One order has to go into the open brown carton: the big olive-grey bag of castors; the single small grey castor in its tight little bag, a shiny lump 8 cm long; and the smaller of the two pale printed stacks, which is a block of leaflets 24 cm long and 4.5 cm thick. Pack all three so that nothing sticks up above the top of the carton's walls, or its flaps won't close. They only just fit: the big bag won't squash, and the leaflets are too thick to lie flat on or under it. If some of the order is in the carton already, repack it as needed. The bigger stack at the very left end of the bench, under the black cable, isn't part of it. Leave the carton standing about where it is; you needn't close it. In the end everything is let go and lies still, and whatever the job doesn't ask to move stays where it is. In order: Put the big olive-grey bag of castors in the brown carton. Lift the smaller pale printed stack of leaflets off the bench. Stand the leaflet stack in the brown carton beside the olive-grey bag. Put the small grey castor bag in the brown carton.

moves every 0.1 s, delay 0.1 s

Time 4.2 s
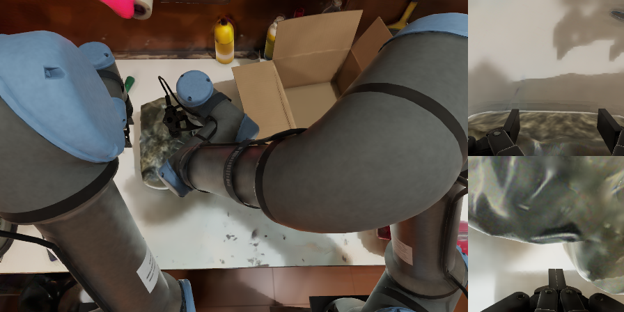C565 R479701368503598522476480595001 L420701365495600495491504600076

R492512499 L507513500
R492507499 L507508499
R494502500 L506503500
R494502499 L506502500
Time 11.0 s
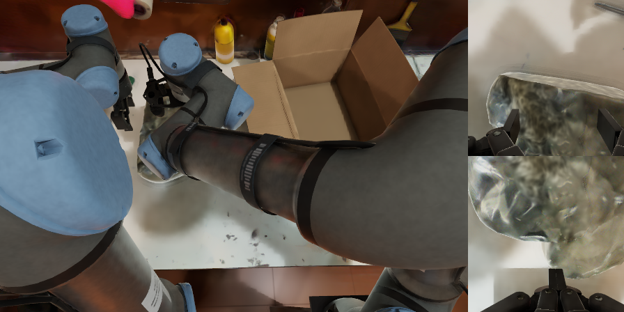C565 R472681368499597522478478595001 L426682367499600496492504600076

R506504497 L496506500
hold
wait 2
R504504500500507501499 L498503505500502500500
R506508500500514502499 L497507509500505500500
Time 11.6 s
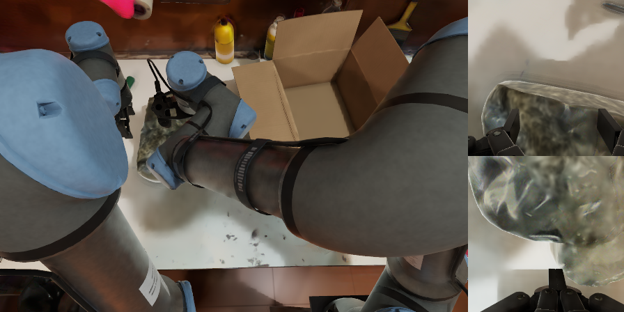C565 R475686367500598522479479595001 L424687366499600495492505600076

R505508500500514502499 L497508509500505500500
R506509500500514502499 L498508509501505500500
R507510500500516502499 L498509510501505500500
R506509500500514502499 L499508509501505500500
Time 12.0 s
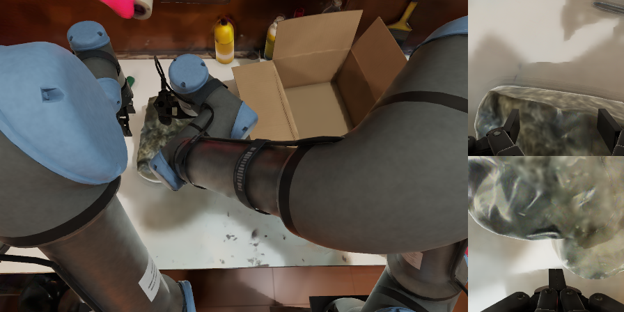C565 R476689367501598522496478597001 L423690370499600496498504600076

R506509499501514502499 L499508509500505500500
R506510499501516502499 L498509510500505500500
R506509499500515501499 L498508509500505500500
R504509500500513501499 L498509508500505501500
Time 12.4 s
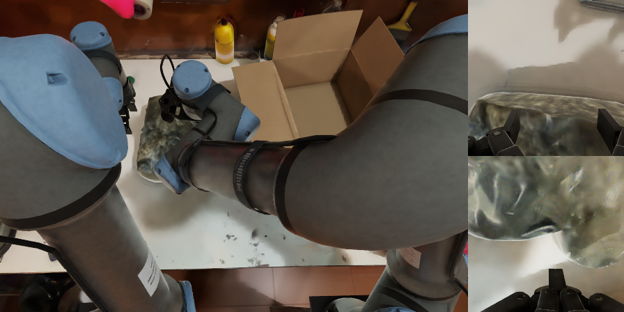C565 R479692367503597523516477596001 L422692373499600496504504600076

R505510500500514502499 L499510509500505501500
R505510500500512502499 L499509508500504500500
R503512499500507501499 L500510504
R501514499 L500513501
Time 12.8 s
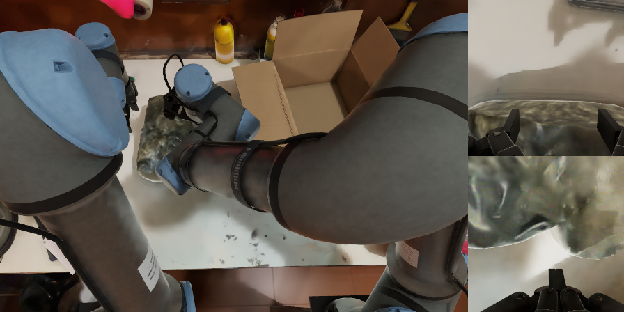C565 R480694367504597522531478592001 L422695376498600496509504599076

R501515499500502500499 L500514501
R500514500 L500515499
R500515500 L501515499
R500516500 L501516499
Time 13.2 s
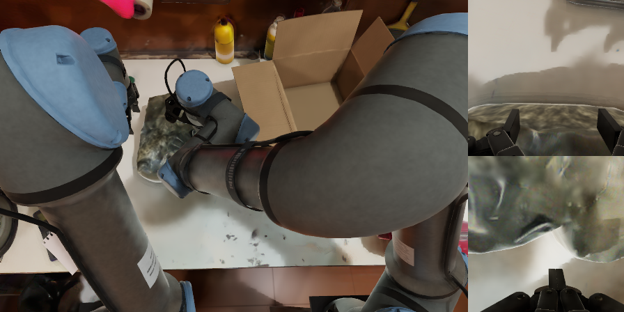C565 R480699367504597522533478592001 L422700377498600497509503599076

R500510500 L501510499
R500509499 L501509498
R500509500 L502510498
R499512500 L502512498
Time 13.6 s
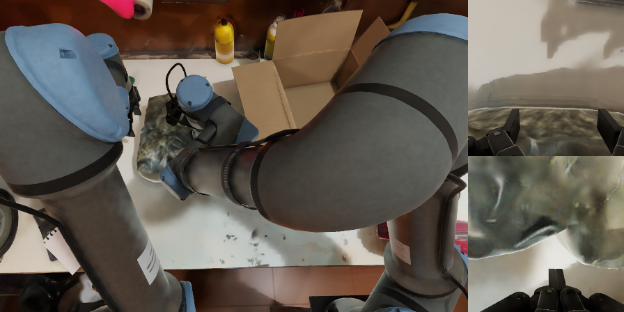C565 R480703367504597522533478592001 L422703377498600497509503599076

R499511500 L502511499
R498508500 L504508498
R497505500 L506506498
R495503500 L507504498
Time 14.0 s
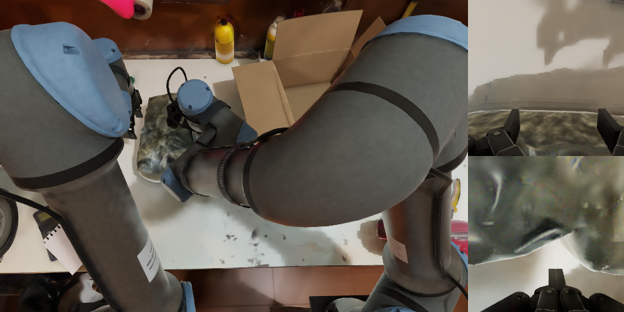C565 R480706367505597522533478592001 L422706377498600497509503599076

R496502500 L505504499
R496502500 L505503498
R497502500 L506503498
R496502500 L506502498
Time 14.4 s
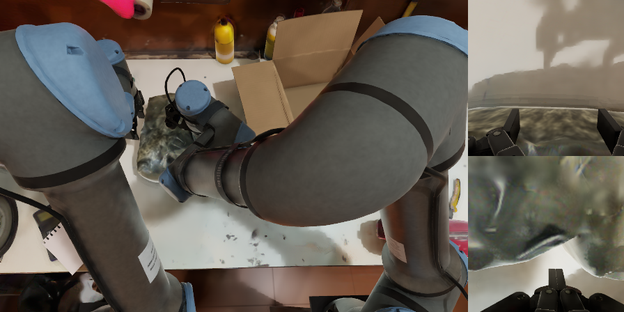C565 R479706367504597522533478592001 L424707376498600497509504599076

R496501501 L506502499
R497501501 L505502498
R497501500 L505502498
R497501500 L504502498
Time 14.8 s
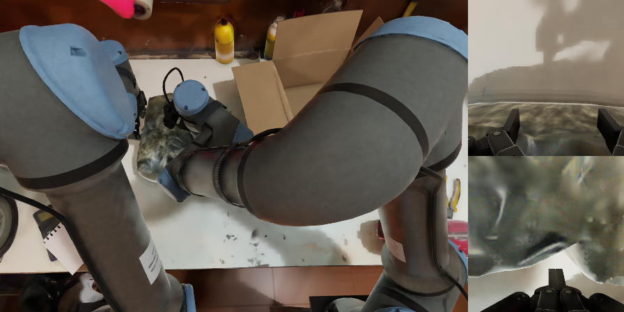C565 R478707367504597522533478592001 L426707376498600497509503599076

R497501500 L504502499
R497501501 L504502498
R497501500 L504502498
R497501500 L503502498
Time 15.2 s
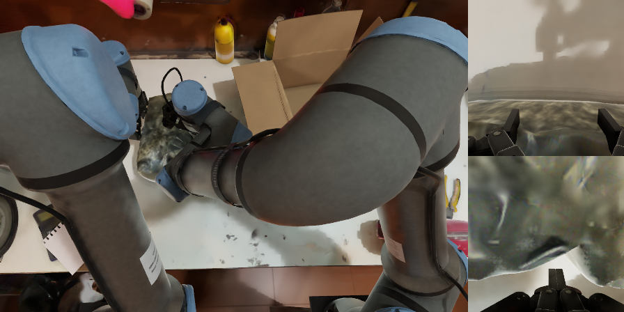C565 R477707367504597522533478592001 L427707376498600497509503599076

R496500500 L503501498
R496500500 L504501498
R495500500 L505502498
R495500500 L505501498
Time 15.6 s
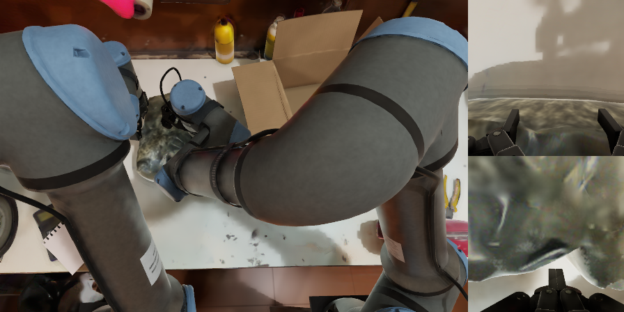C565 R476707367505597522533478592001 L427708376498600497509503600076

R494499500 L505502498
R494499500 L505502498
R495499500 L505502498
R495499501 L505502498
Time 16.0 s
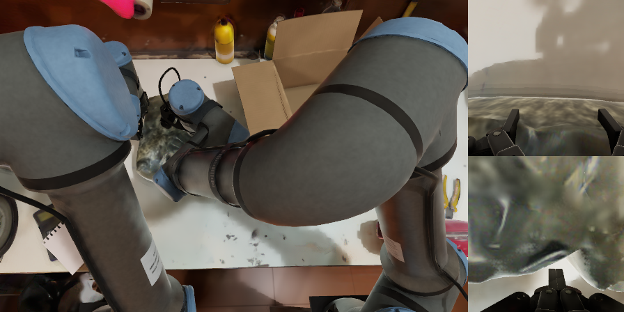C565 R476707367505597522533478592001 L427708376498600497509503600076

R496499501 L505502498
R496499501 L504502498
R496499500 L504502497
R496499500 L504502497
R496499501 L504502498
R496499501 L504501498
R496499501 L504501498
R496499500 L504502497
R496499500 L504502498
R496499501 L504502498
R496499501 L504502498
R496497501 L504500498
R495495501 L504499499
R495491502 L504496499
R495488502 L503493500
R495486503 L503491501
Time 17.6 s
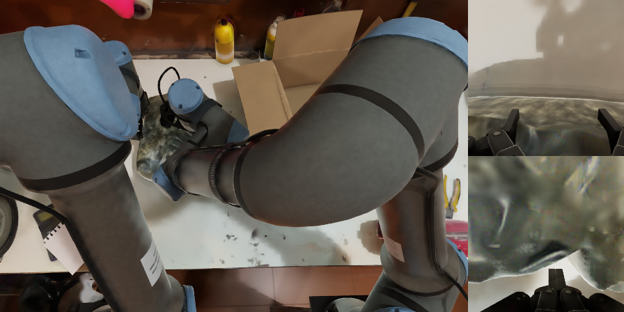C565 R476706367506598521533478592001 L428707376498600496509504600076

R496487504 L504491501
R497489507 L505492504
R499491510500498501499 L506494506
R500494514 L508496509500499500500
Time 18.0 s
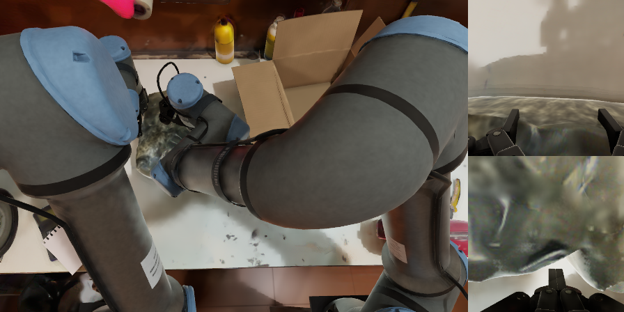C565 R476702368506598521533478592001 L428704377498600497509504600076

R501495516501497501499 L509499510500498500500
R500497512 L507501507
R500498512501498501499 L507501506
R500498513500498501499 L507500507500499499500
